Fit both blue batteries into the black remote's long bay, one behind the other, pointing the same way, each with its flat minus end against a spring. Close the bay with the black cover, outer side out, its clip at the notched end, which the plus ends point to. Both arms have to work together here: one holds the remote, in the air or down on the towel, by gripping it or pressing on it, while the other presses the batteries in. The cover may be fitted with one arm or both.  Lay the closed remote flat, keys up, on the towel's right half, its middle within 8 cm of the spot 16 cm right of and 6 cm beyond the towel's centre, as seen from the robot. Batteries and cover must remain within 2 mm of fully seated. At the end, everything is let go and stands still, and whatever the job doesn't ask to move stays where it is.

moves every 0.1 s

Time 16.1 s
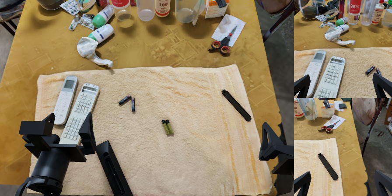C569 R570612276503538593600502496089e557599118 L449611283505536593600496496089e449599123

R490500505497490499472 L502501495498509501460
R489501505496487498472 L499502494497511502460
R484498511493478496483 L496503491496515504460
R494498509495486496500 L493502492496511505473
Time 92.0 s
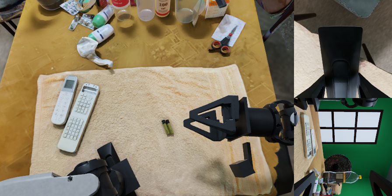C569 R513599275400500505500400500077e640554206 L476638245507600499412506453044e373567203

L506470517508506480500
L508474515508507475500
L507477513507508473500
L506479511507508474500
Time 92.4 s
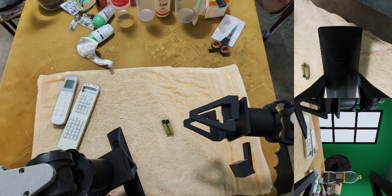C569 R513599275400500505500400500077e640554206 L481629252539592506415538463044e365559198

R499501500 L508479513508508473500
R498501500 L508479515508507473500
R493503501 L507480514507507474500
R489505501 L508479514508508474500
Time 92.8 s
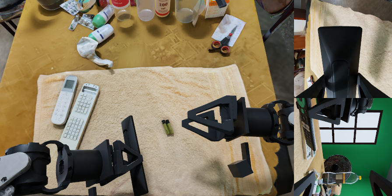C569 R511599275400499504501400500077e640555207 L487619257576564507438576478044e361554193

R486506500 L510478515508508473500e503509493
R485507500 L511478515508508473500e508516496
R487507500 L513480513507507472500
R489507500 L517481510506509472500
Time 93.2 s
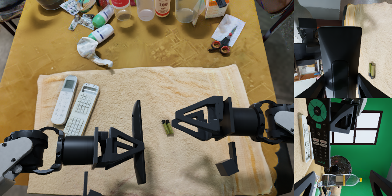C569 R506601276400499504501400500077e637557209 L491611262596529502471595492044e363559192

R491506500 L517481512506508474500
R493505500 L517482514507506477500
R496504500 L519488511505503484500
R499503500 L520495507502502491500e514512516
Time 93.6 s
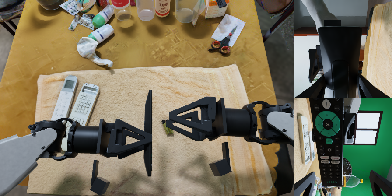C569 R504601276400499504501400500077e635558210 L497607266600503497497600499044e371568194

R500503500 L514496503501501496500e507503513
R501503501 L506493505
R501502500 L500488509
L499491506
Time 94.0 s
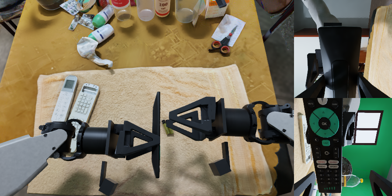C569 R504602276400499504501400500077e635558210 L500607265600501495499600500044e373569197

L500494503
L500494503
L500494503
L500495502
L500497501
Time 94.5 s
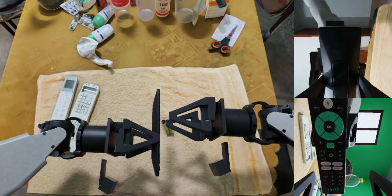C569 R504602276400499504501400500077e635559210 L500606266600501496499600500044e373569197

hold
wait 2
R494505500
R487509500
R483510500
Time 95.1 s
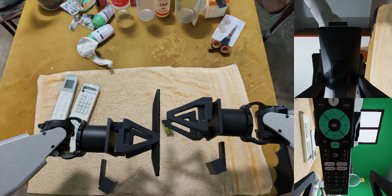C569 R502604277400500505500400500077e633560211 L500606266600501496499600500044e372569197

R482508498
R486505499
R490504500
R494502500500500500494
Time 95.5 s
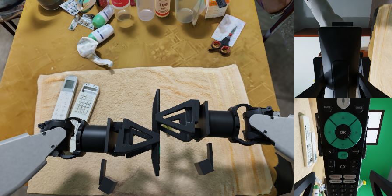C569 R497606276400499505501400500076e630562213 L500606266600501496499600500044e372569197

R497501499500500500494
R499500500500500500488
R499500500500500500488
R499500500500499500488
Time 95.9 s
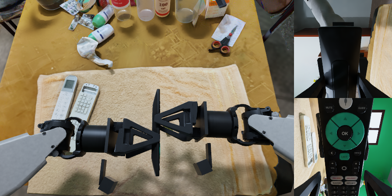C569 R497607276400500505500400500061e630563213 L500606266600501496499600500044e372569197

R499499500500499500488
R499499500500500500488
R499499500500500500488
R500500500500500500488
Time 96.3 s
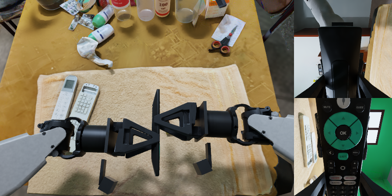C569 R497606276400499505501400500044e630563213 L500606266600501496499600500044e372569197

R500501500500500500488
R500501500500500500494
R500500500500500500494
R500500500500500500494
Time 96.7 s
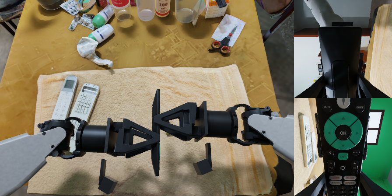C569 R497606276400499505501400500044e630563213 L500606266600501496499600500044e372569197

R500500500500500500504
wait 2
L500500500500500500523
L500500500500500500523
L500501500500500500517
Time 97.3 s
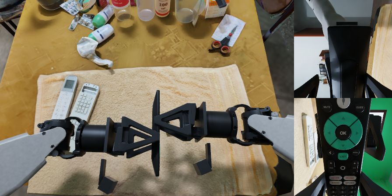C569 R497608276400501505499400500044e630563213 L500605266600500496500600500064e372569197

R499497500 L500503500
R500498500 L499503499
L499503499
L500502500
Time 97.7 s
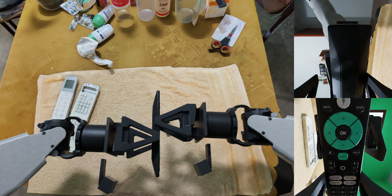C569 R497608276400501504499400500044e630563213 L500605266600500496500600500065e372568197

R510501502500500498500 L489501500
R519502503500500496500 L478500500
R524508507500501487500 L467500500
R528513514500502479500 L462500501
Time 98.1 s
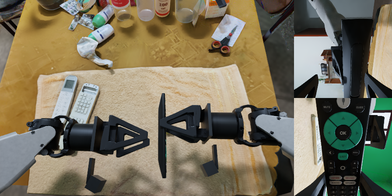C569 R502612276401513504487401502044e633560212 L492604267600498496502600501065e369564196

R526511519500502474500 L460501500e480473497
R522507521500502472500 L459500499e480472497
R520508521500501470500 L457497502
R519509521500501471500 L456493506
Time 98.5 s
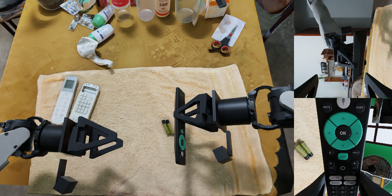C569 R512619283415553505447415506044e636551216 L478603267600498495502600500065e362556194

R519509521501501472500e495490514 L472497503
R517510520501502471500e491495516 L488502501
R514511517500502472500
R512513513499501471500 L502501499
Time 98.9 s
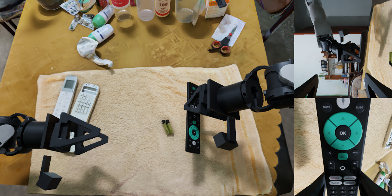C569 R521626289445584505417445510044e633548223 L471603268600500497500600500065e360552193

R512510519499501471500 L502500499e499495506
R513509523500501472500 Le498494506
R512509523501501473500e469507524 L500498502
R512511520500501473500e466513521 L498496504
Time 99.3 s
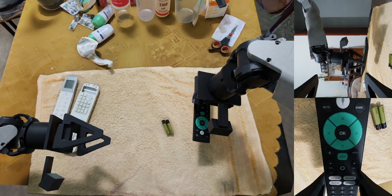C569 R529629297484599504402483512044e624547234 L473603268600500496500600501065e360552194

R506518512499501480500
R502525504499500486500 L500503497
R500524503500500493500 L500502499
R498521502e488519496
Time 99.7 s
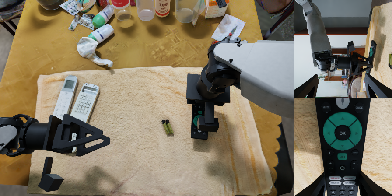C569 R529638300500600503401500512044e615552238 L472603268600500496500600500065e360551194

R500517502e492519493
R500517498 Le498495505
R501515495 Le498494505
R499508499 L499498501
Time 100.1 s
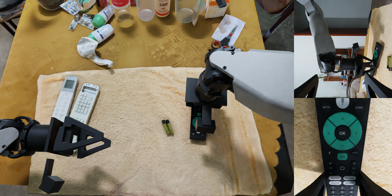C569 R530644299501600502401501513044e613556236 L473604267600500495500600500065e360550195

R499504500 L499497503
hold
L501502498
L501501498
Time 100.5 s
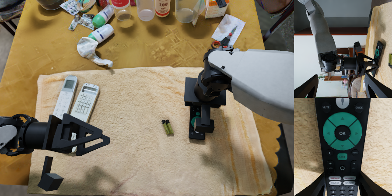C569 R529644300501600502401500513044e612557236 L472603268600500496500600500066e359550196

hold
hold
hold
hold
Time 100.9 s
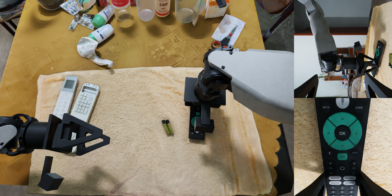C569 R529644300501600503401500513044e612557236 L472603268600500496500600500066e359550196

R501500501500500500518
R501500501500500500518
R501500500500500500513
hold
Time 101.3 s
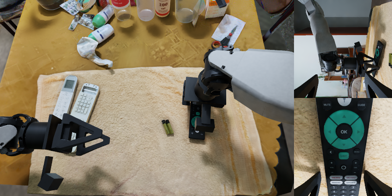C569 R530644300501600503401501513060e612557237 L472603268600500496500600500066e359550196

hold
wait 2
R499491499
R499483499
R498475498
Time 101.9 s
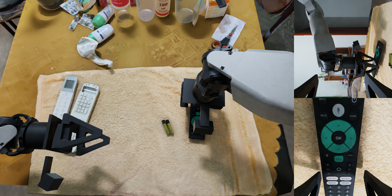C569 R528641298500600502401500512060e613556237 L472603268600500496500600500066e359550196

R502468504
R503463505
R503462503
R502476502e505496499
